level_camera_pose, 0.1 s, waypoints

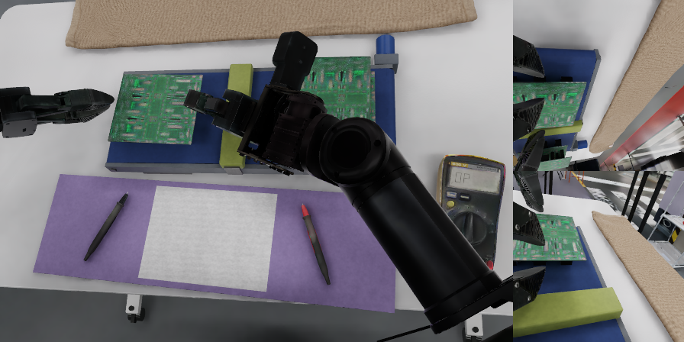R -207 668 377, -65 56 51, 61 79 -7, 28. L -374 668 395, 76 55 34, 61 -79 -7, 28. Camera 752, -16 92 35, 99 17 0
R448667344435556551561579493028 L407667349576555534561421493028

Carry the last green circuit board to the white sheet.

R446668344434556551561579494028 L409669348576556534561421494028
